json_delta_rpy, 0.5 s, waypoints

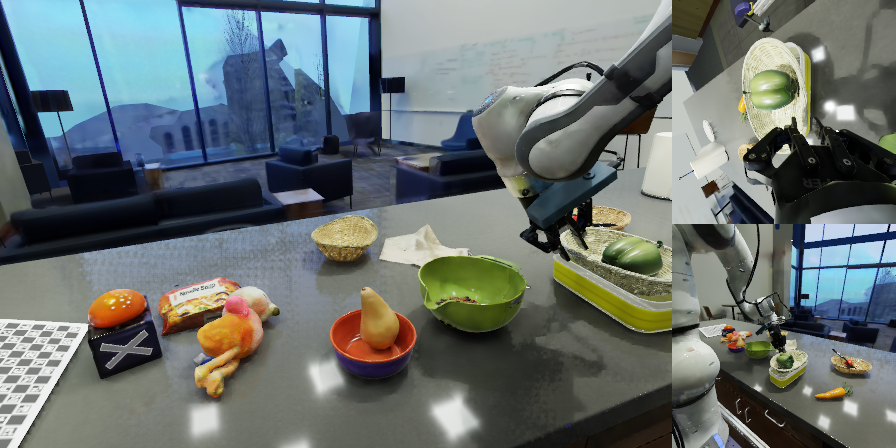R 439 -37 109, -17 -54 -82, 24 79 -57, 34. Camera -15 607 422, 89 -31 -34, -35 -94 -5

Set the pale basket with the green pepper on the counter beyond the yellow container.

{"arm": {"position": {"x": -4.3, "y": -4.3, "z": -11.0}, "rotation": {"roll": 0.0, "pitch": 0.1, "yaw": -0.1}, "grip": 0.20}}
